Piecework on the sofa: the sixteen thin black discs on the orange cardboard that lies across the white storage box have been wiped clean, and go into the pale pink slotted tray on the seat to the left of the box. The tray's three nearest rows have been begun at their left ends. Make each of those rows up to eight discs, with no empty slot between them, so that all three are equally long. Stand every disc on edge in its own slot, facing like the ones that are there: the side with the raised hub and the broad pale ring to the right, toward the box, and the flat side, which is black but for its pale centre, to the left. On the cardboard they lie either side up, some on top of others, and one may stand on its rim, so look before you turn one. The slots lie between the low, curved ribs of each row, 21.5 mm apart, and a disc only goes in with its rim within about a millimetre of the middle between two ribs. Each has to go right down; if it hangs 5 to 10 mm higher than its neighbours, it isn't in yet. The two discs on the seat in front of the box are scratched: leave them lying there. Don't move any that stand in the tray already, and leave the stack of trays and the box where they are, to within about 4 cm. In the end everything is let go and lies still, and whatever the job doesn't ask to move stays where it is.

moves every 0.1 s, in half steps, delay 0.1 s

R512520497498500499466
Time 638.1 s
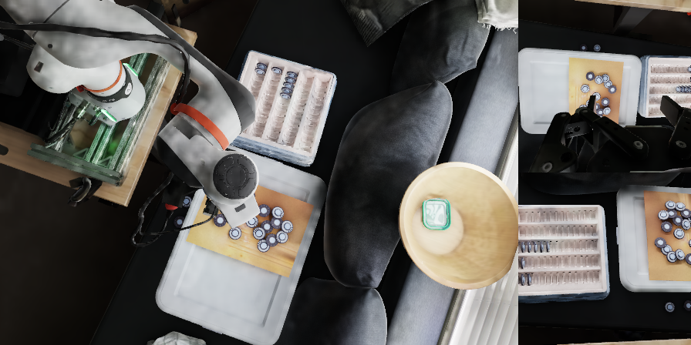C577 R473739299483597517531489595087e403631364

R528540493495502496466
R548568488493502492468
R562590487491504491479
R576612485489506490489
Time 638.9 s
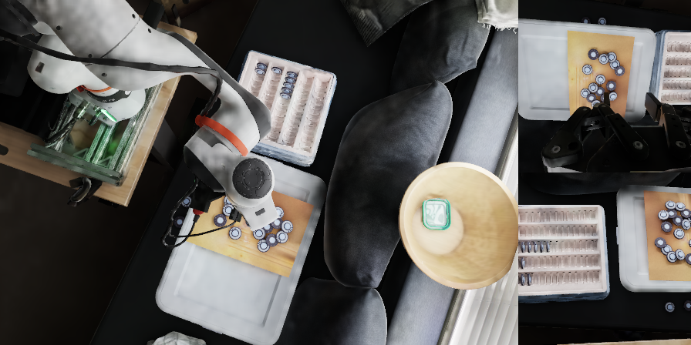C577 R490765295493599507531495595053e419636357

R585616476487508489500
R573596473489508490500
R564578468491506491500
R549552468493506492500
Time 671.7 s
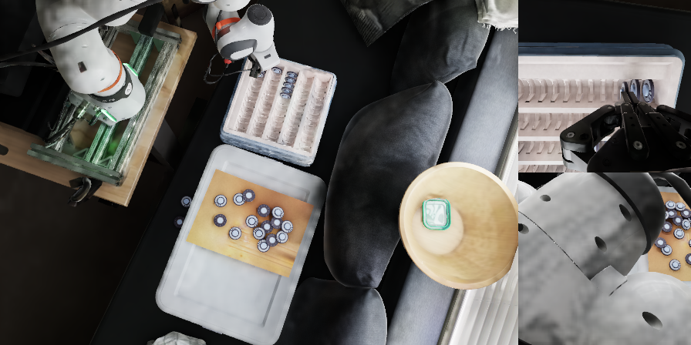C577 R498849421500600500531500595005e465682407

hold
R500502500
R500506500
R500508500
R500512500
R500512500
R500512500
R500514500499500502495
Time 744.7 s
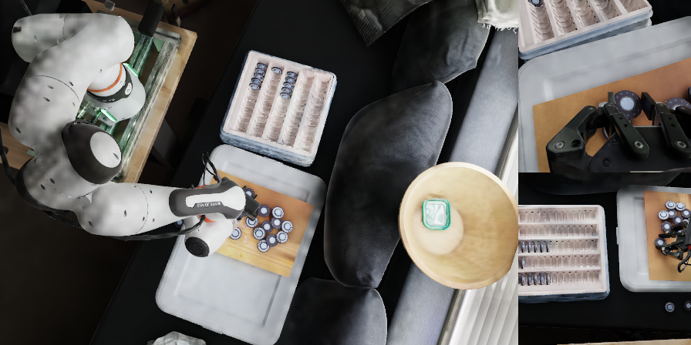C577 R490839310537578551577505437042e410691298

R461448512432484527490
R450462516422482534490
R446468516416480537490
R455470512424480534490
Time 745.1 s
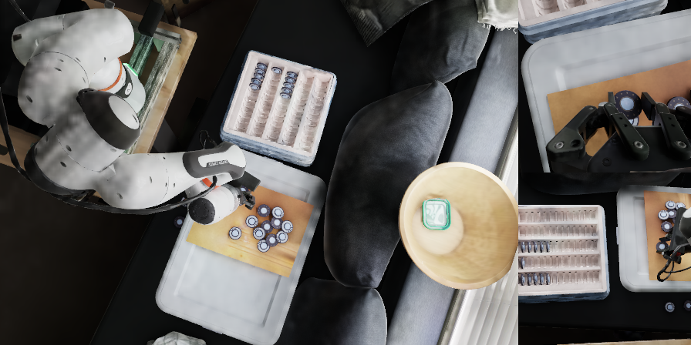C577 R484837313524593527582495443042e423677308

R473462500437486525490
R476460495437486525490
R470464492433486528490
R463468493425482535490e651520805
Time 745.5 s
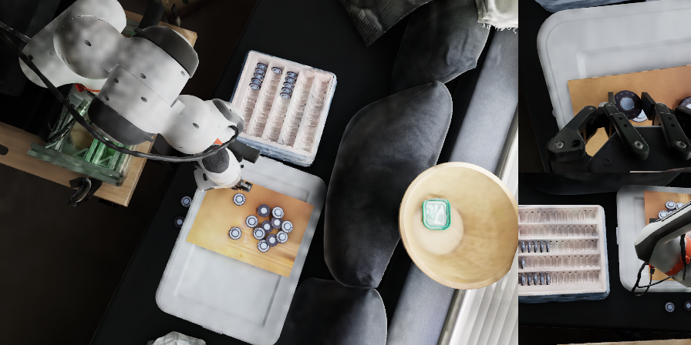C577 R478836316507600498589493454042e450670332

R464470501419480539490e634562874
R469476505421478540490e597598905
R480478499429480533490e559608876
R480482495428480534490e511644895
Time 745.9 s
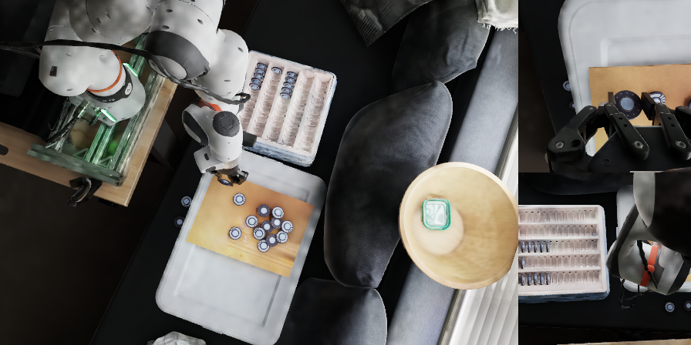C577 R470834319490595471593499463042e466674370

R495480487434484526490e478644851
R504490487440484523490e443662823
R514504489446484521490e416676783
R523522489459488511490
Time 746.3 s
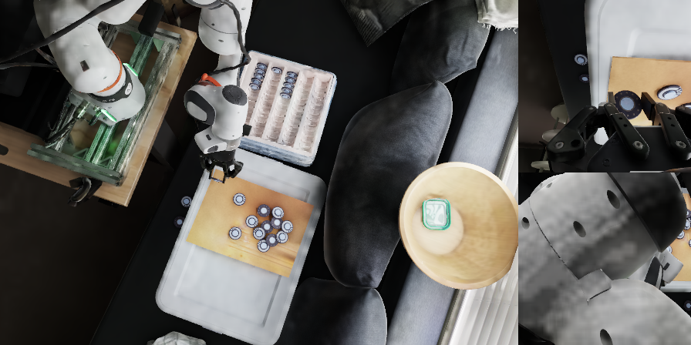C577 R464832320479584451595505469042e466686406

R523536484471492504490
R521538479487498498490
R521534479498504495490
R521524488503506493490
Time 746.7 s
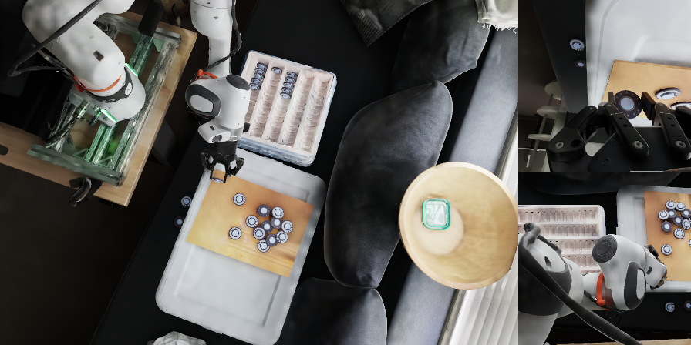C577 R465835319479574436596506474042e458702427

R522518500505506494490
R523514509505502494490
R521510512505500494490
R521510512504500495490
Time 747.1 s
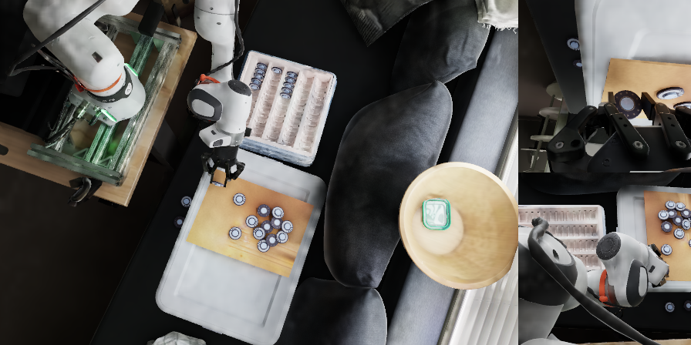C577 R465836317478574437596505472042e460704426

R519510511504500495490
R515508511
R509508509
R502506505
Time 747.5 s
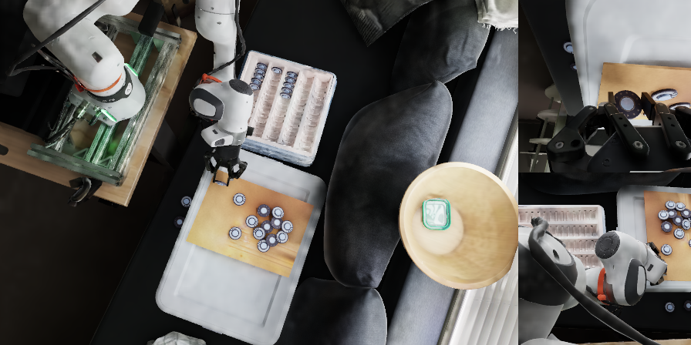C577 R467837318479575438596503472042e460704425

R498504504
hold
hold
hold
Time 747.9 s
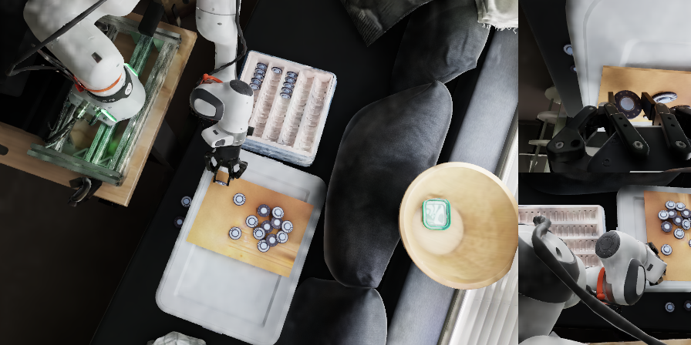C577 R467837318479576438596504472042e460704425

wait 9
R498504499
R499508497
R501514498
R504520497
R504518495
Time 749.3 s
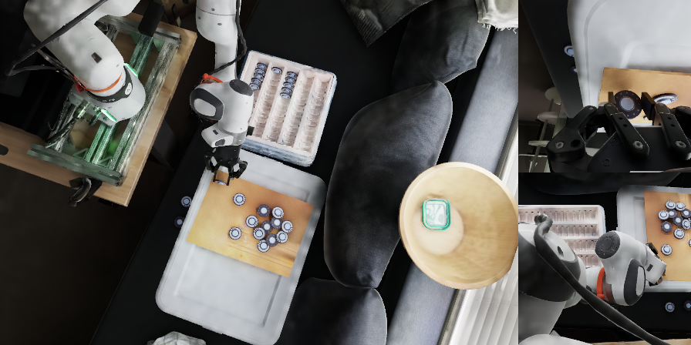C577 R467838318479576439596504472041e460704425

R507516495
R506512492
R506510492
R506510492498498499514
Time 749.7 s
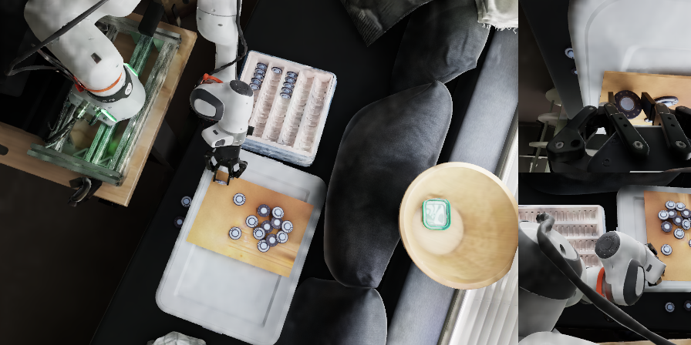C577 R467839319479577439596504472041e461704424

R506510492498498499514
R504510491497500501514
R503508493497500501508
R501506494
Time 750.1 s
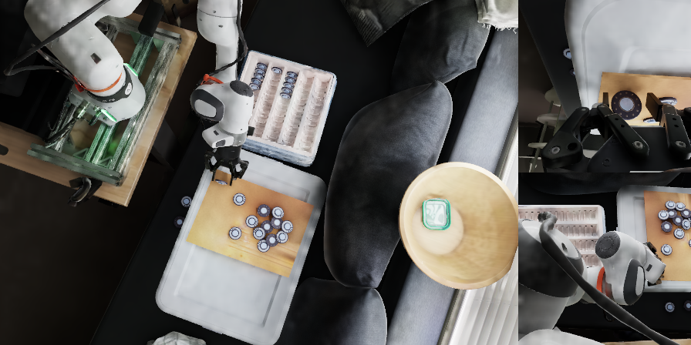C577 R468839318479577439596504472055e461705424

R500502496
hold
hold
R501496503
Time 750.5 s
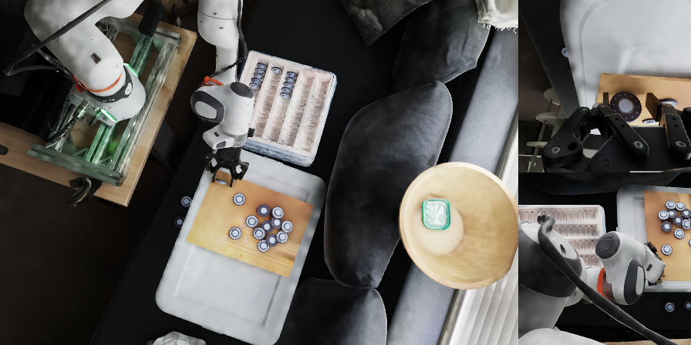C577 R468840317479576438596504473055e461707424

R501496503
R499496502
R500476504
R499458506
R498430513
R495410520502500501500
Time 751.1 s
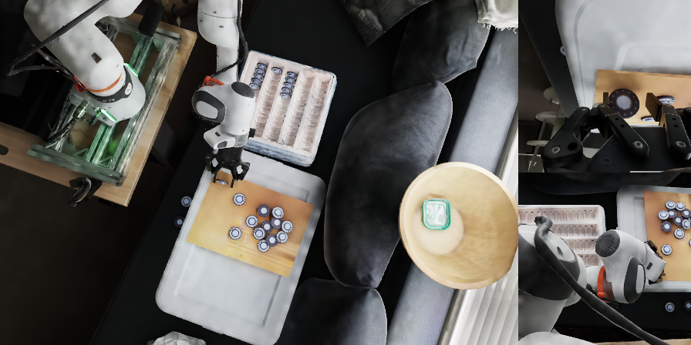C577 R469838317479576438596503472055e460706425

R491406524511492505500
R487412527521484512500
R483436521535468524500
R487456514547456531500
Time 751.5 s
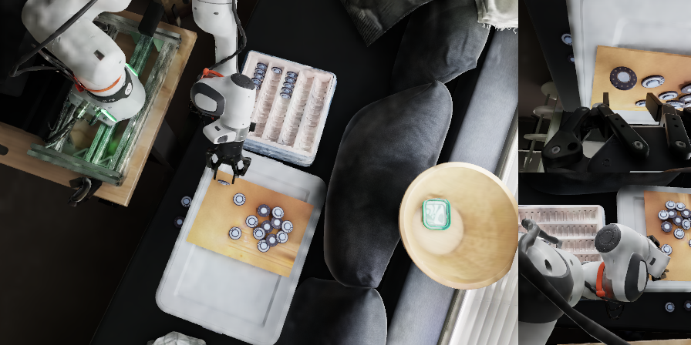C577 R470827318480577439597508479055e458695424

R490478506556444536500
R496490503563436535500
R502494505566432529500
R508490511566430525500
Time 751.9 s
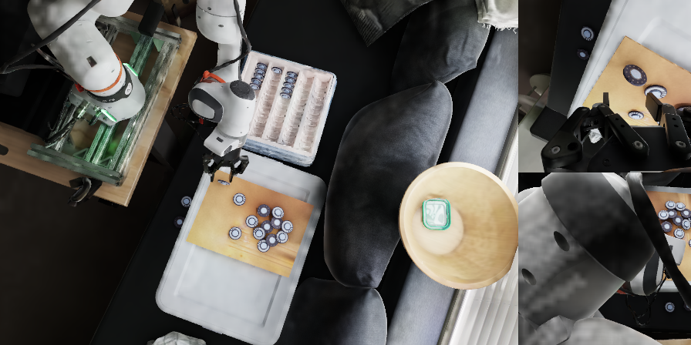C577 R467826317478584451595529507055e463681408

R513486515564428519500
R514484518562424514500
R513484519561424511477
R511484519560422509477
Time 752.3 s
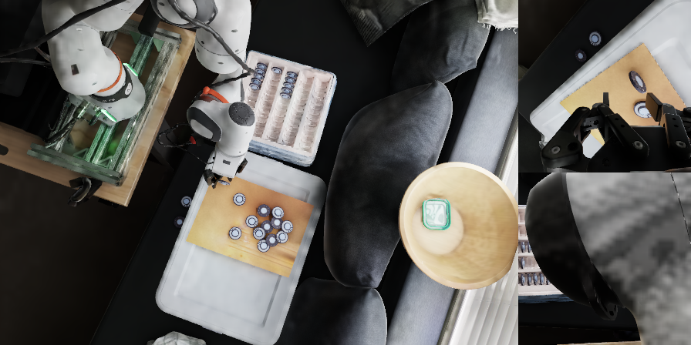C577 R468827316479594473579532553052e463667378

R511484514560422504480
R515482511557422501490
R515486505553426496500
R517488501547432494500
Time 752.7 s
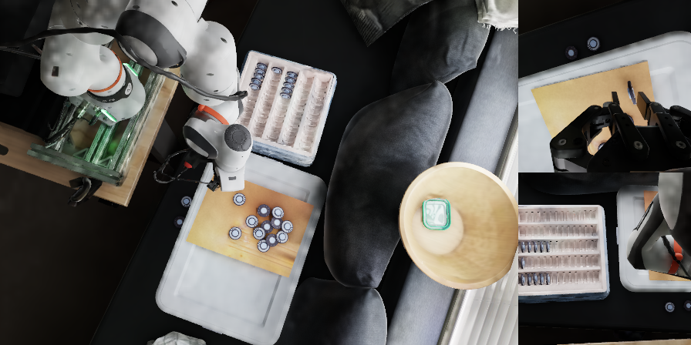C577 R467827317481598492555518581032e457661358

R514500502536446495500
R513510504527460495500
R510522507513476495500
R508532511506488496500
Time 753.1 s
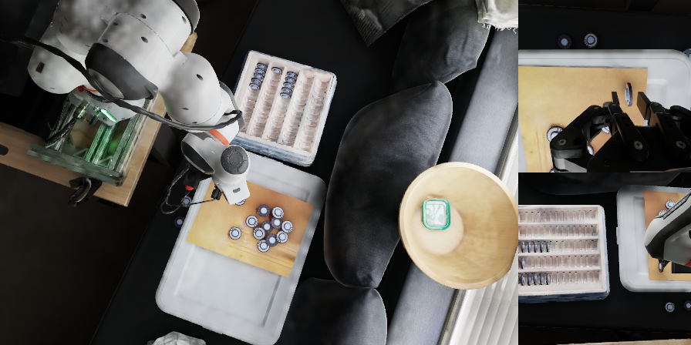C577 R467827316483598506534501594032e450659344

R506538510501494498500
R508538506499494497500
R510532503498496495500
R513524500498496495500
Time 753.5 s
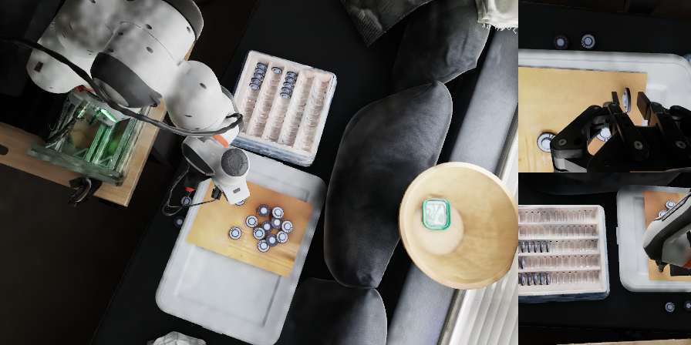C577 R466831318481598506533500594032e451662342

R515514501498496495500
R516508499498496495500
R516504499498496495500
R516504499498496495500
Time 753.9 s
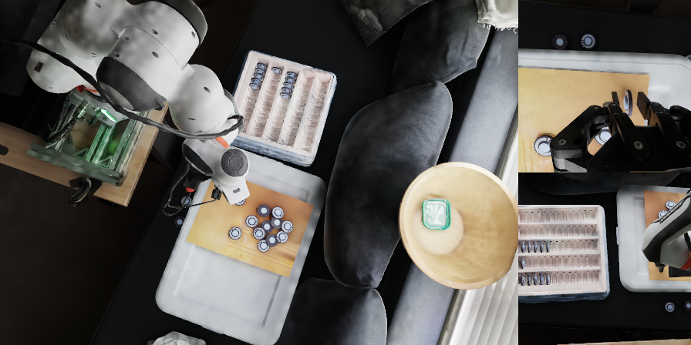C577 R466833318481598506533500595032e453664341

R515504501498496495500
R513504502
R506502501
hold
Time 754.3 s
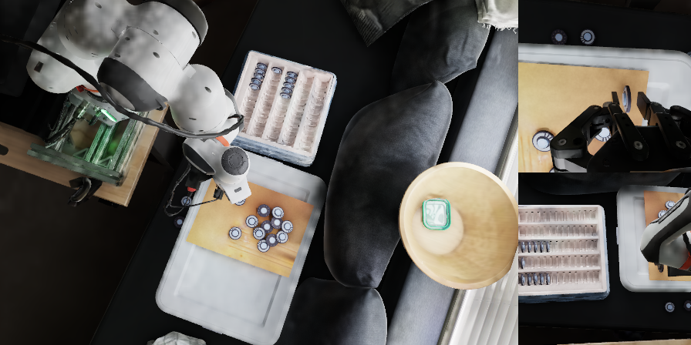C577 R468833318483598505531500595032e453664341

hold
hold
hold
hold
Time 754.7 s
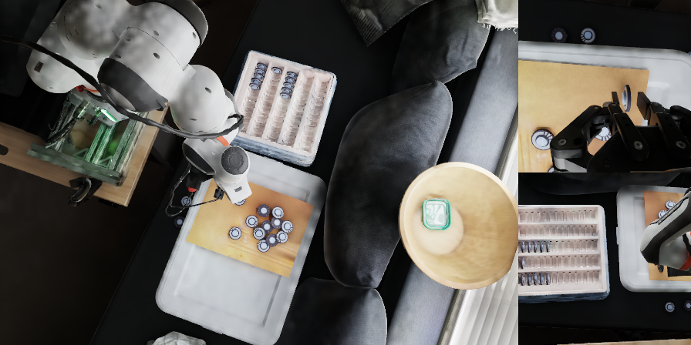C577 R468833318483598505531501595032e453664341

hold
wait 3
R509500500
R515502501
R513502500
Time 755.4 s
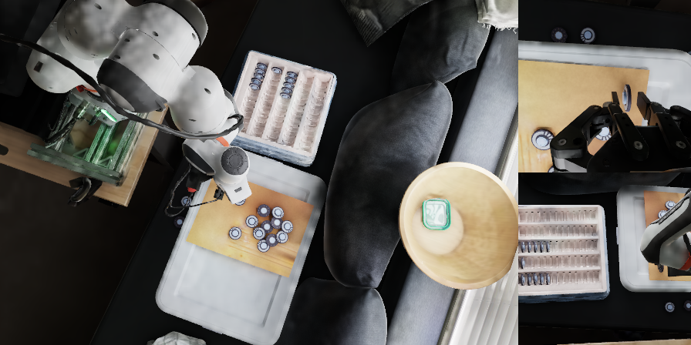C577 R468833318484599505531500595032e453664341

R508502502
hold
R498502504
R498502504501502503468
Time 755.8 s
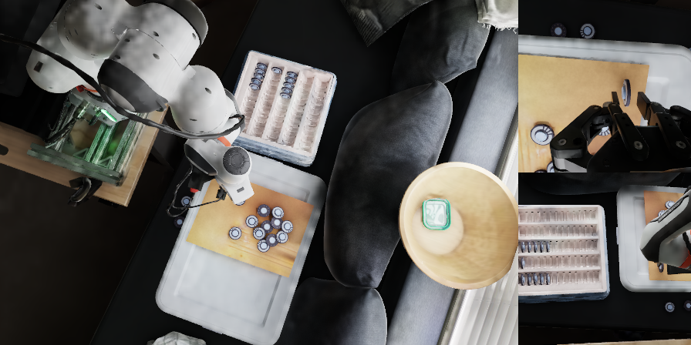C577 R470833318484599505530500595032e453664341

R498502504501502503468
R498502504501502503470
R498502504501502503481
R499500502501502503491
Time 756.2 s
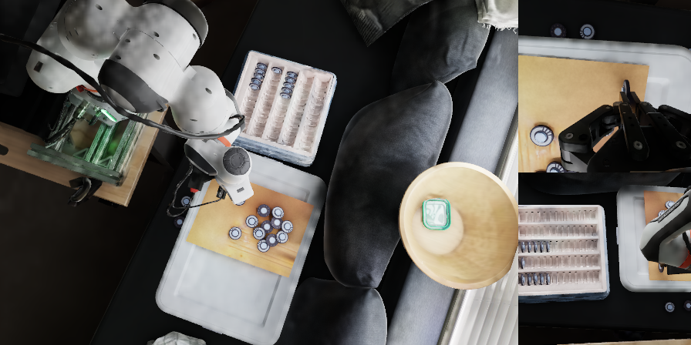C577 R470834318484599505531500595007e453664341

R499500502502502501495
R499500502500502500495
R499500502500500500495
hold
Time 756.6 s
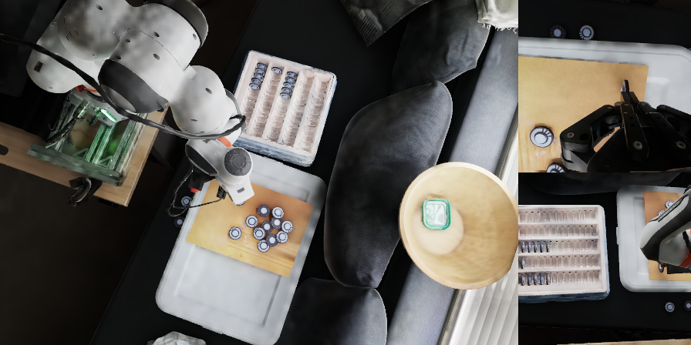C577 R470834318483598505531500595006e453664341

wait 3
R499484502
R499470502
R500444504
R500420509
R507414537499500497495
R508416562498500495495
R515444607497500492495
